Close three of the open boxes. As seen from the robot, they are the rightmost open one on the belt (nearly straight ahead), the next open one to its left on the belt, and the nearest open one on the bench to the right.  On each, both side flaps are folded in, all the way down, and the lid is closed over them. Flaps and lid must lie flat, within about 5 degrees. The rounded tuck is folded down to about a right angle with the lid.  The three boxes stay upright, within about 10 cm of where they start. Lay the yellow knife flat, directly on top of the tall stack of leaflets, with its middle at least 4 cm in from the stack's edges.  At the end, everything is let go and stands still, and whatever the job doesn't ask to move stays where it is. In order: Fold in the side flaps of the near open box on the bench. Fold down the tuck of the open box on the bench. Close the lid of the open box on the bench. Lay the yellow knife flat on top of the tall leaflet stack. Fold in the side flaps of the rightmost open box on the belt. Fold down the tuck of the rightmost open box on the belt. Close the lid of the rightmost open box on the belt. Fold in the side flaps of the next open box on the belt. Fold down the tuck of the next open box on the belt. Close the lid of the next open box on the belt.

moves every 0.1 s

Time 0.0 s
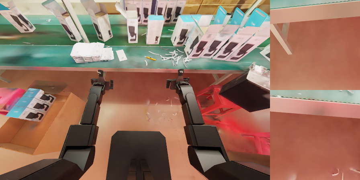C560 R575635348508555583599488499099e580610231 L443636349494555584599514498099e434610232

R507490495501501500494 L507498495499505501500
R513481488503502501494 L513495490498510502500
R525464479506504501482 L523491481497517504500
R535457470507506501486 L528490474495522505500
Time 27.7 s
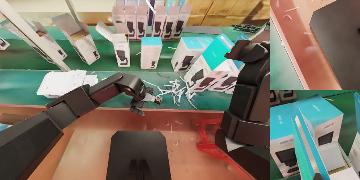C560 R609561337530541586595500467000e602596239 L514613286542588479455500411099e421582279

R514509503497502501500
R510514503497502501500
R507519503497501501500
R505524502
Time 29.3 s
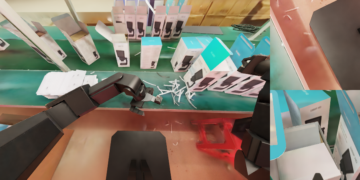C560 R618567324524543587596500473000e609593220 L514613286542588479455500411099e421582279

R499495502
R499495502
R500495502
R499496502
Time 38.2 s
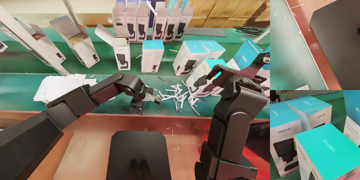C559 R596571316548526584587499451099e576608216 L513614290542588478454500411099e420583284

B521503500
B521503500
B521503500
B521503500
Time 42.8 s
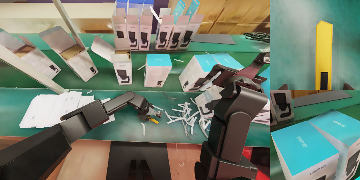C560 R601567314547526584587499452099e582604214 L526644282543588480455502411049e434591271

L505511492
L505507494
L503505495
L502504495
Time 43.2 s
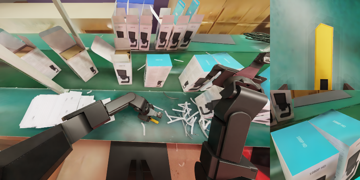C560 R601567314547526584587499452099e582604214 L527646282543588480455501411049e435592271

L502503495
L502503495
L502503494
L502503496
L501501498
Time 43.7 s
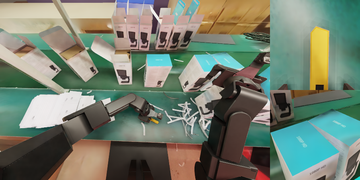C560 R601567314547526584587499452099e582604214 L527646280542588479455500411049e436592270

hold
hold
hold
L500499500500501500460
L500499500500501500460
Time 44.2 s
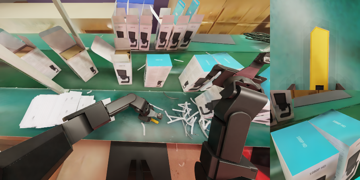C560 R601567314547526584587499452099e582604214 L527647280542588479455500411025e436592270

L500499501500500500465
L500499501500500500486
L501499501500500500486
L500499501500500500486
L501492500
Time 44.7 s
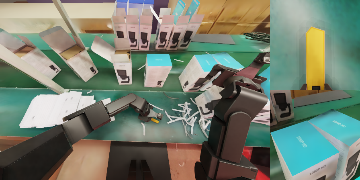C560 R601567314547526584587499452099e582604214 L527647280542588479455500411015e436592270

L501485500
L495468501
L490452502
L485454508504500497490
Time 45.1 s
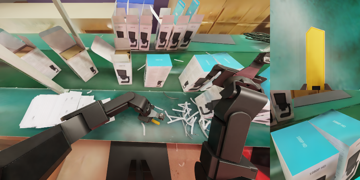C560 R601567314547526584587499452099e582604214 L526636277541588475453497412015e434591271

L483463512504499498490
L489478507
L495489506503500499490
L497494505
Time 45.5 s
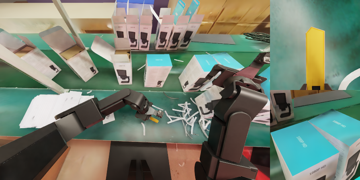C560 R601567314547526584587499452099e582604214 L523630278541588477453498412015e430589272

L497494505
L497494505
L497495505
L497496505
L498497503
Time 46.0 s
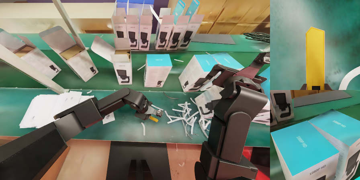C560 R601567314547526584587499452099e582604214 L522629279542588478454500411015e429588272

L499498502
hold
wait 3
L487498501500495500490
L473495502500491500490
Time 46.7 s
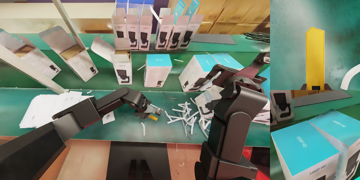C560 R601567314547526584587499451099e582604214 L519628282543588481458501409015e425587270

L449493501499485500490
L437493495498481499490
L431491495499479499490
L432490496499479500490
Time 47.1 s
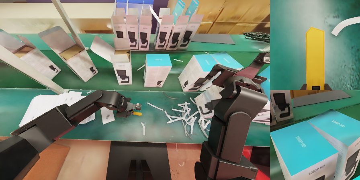C560 R601567314547526584587499452099e582604214 L494625285546589494485501401015e403581256

L435489497499480499490
L435489497499480499490
L432491498499479501490
L432491498499479501490
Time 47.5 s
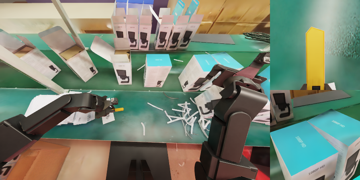C560 R601567314547526584587499452099e582604214 L467620287547588509516502401015e383565239

L433491497498479500490
L432492497498479501490
L431493498498479502490
L430493498498479501490
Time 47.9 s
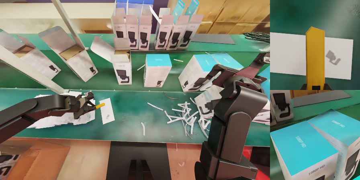C560 R601567314547526584587499452099e582604214 L442614289544586524545501411015e371542228

L428495498497479502490
L423498499496478504490
L422498500497478504490
L422498498496478504490
